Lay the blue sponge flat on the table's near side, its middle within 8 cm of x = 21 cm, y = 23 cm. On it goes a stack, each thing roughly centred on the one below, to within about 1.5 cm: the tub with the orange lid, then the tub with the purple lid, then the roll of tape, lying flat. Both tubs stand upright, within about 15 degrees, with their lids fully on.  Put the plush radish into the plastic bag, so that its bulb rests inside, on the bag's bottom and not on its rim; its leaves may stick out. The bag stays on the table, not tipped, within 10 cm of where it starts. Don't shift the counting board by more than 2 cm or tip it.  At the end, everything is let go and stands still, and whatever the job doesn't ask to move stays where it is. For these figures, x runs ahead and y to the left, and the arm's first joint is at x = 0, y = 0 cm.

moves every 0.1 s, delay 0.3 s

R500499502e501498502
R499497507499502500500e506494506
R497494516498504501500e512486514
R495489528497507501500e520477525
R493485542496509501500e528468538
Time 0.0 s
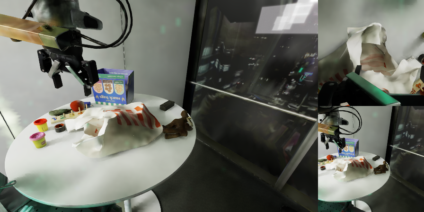C526 R436537349484598513403482514088e410466226

R490485555495512501500e533461552
R486487566494514500500e535457567
R481491576492515500500e535457582
R476497585491517499500e531459595
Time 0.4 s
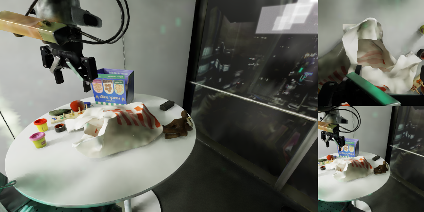C526 R433533356484598513404482522088e414461233

R468505593491518497500e525465607
R460514598491519496500e516473615
R449523600491519495500e505483621
R440533600492519494500e493494623
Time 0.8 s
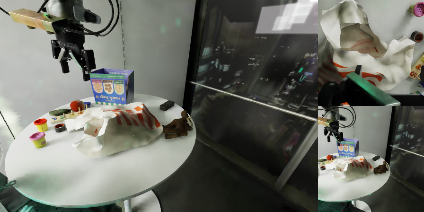C526 R424531377485598509409482537088e422451253

R431541597494520493500e480506621
R424550591495519492500e469517615
R417556583496518492500e461527607
R413561573498517492500e454535597
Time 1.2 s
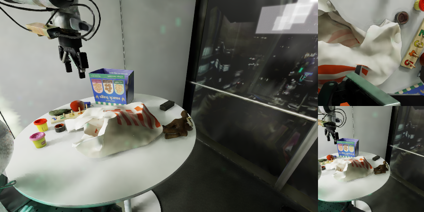C526 R405539402490599504417489555088e422447283

R413563563500516492500e448542584
R417563552501515492500e446545570
R425560542502513492500e448546558
R435553534503511493500e453544546
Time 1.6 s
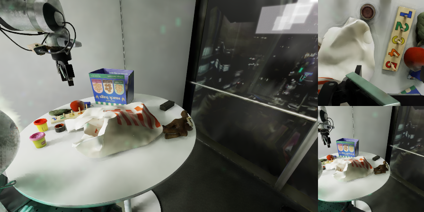C526 R381555419495600502426495567088e413452308

R446545527503510494500e460540535
R459534522503508495500e469533525
R475521518503506496500e479524517
R489508516503504497500e488514510
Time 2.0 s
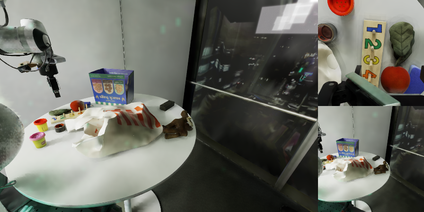C526 R354576427502600502434500576088e398465325

R498500513503503498500
R502496511503502498500
R503495508502501498500
R502496506
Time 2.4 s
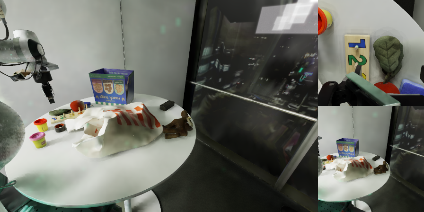C526 R347583430504600502437501578088e392471329

R502497505
R502498504
R501499502
hold
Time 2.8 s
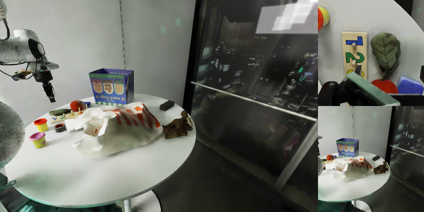C526 R348582431505600504438500578088e392471329

hold
hold
hold
hold
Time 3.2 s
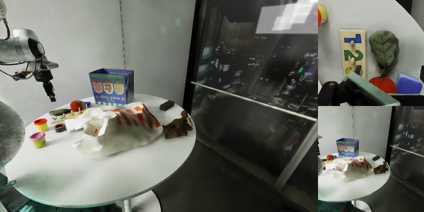C526 R348582432506600505438500579088e392471330

hold
hold
hold
R501510504501491499487
R501521508503483497487
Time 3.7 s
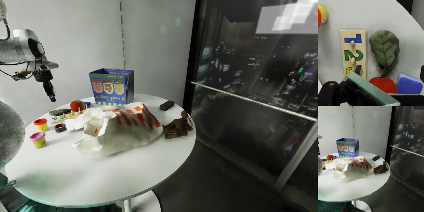C526 R348582432506600504438500579088e392472330

R500532511504477496490
R498539513505476497500
R497541509504482499500
R496540505502488501500
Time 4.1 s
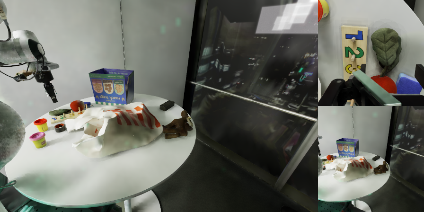C526 R349585433509599506431502572075e391473331

R497531502501493502500
R497522501501495502500
R497511501501496503500
R496504502502496503500
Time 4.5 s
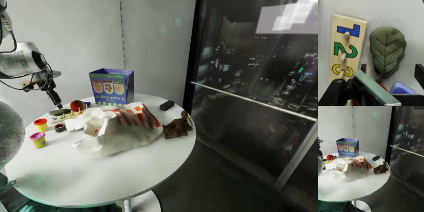C526 R349595435511599509423503563075e389477334

R496500502502496503500
R497500501501496503500
R497500501501496503500
R497500501501496503500
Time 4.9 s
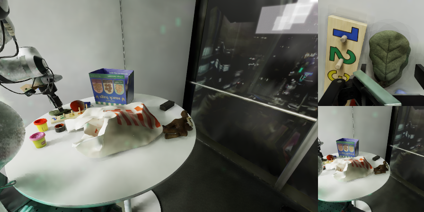C526 R349599435511599509422503563075e388479335

R498501500501497502500
R500501498
R501501497
R501500497
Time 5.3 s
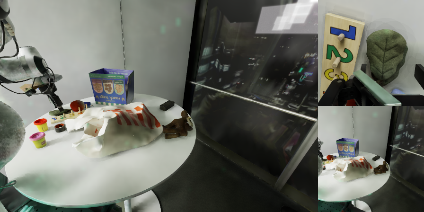C526 R348599436510599511420501561075e388479335

R501498497
R501497498
R501497498
R501497498
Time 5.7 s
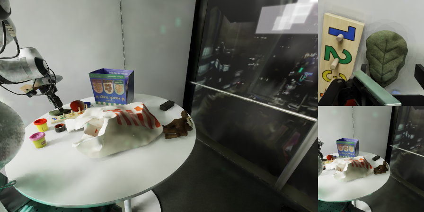C526 R348600436509599511420501560075e388479335

R501498499
hold
hold
hold
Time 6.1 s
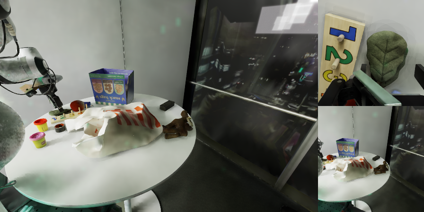C526 R348599436509599511420500560075e389479335

hold
R500504500
R500507500
R499511501
R499513502
R498515503
R498517504
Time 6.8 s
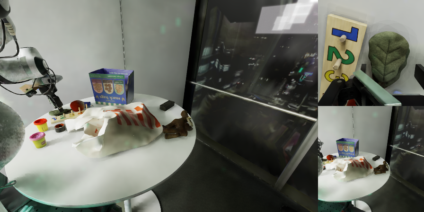C526 R349600435509599510420501560075e389479335

R497516505
R497515506
R497512506
R497509506
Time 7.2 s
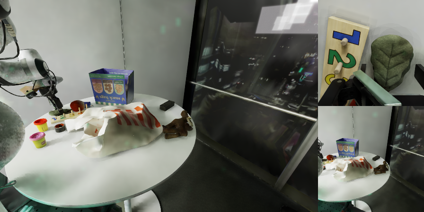C526 R349602434509599510420501560075e388479335

R497507506
R497506506
R497506506
R497506506
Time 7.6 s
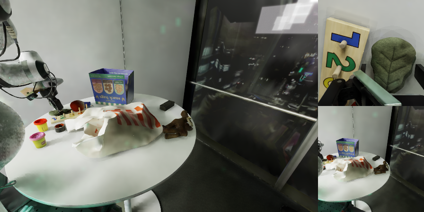C526 R349604434509599510420501559075e388480336

R498505506
R498503505
R498501505
R499499503
hold
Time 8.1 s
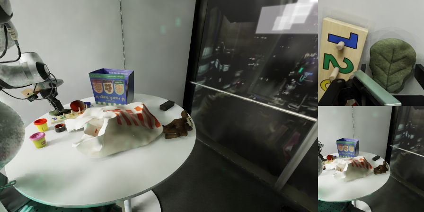C526 R348605435509599511419501559075e388481336

hold
hold
R501500498
R501500498
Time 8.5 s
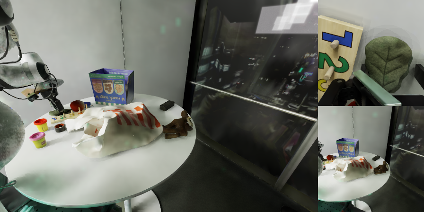C526 R348605436509599511420500560075e387482337

R501500498
R501500498
R501500498
R501500498
R501500498
R501500498
R501500498
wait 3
R500499499500500500460
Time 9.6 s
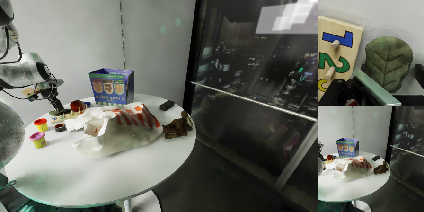C526 R348606436509599511420501560075e387482337

R500499499500500500460
R500499499500500500460
R500499499500500500460
R501500499500500500460
R501500499500500500460
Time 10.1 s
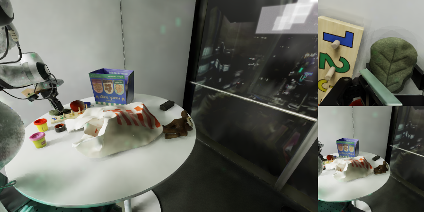C526 R348605436509599511420501560053e387482337

R501500499500500500460
R501500499500500500460
R501490499
R501480498
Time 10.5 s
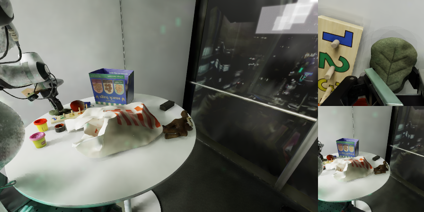C526 R348605436509599511420501560051e388481336

R506455491499501502490
R511432484498502504490
R522422468496504508490
R531421451494506511490
R540433435492506515490
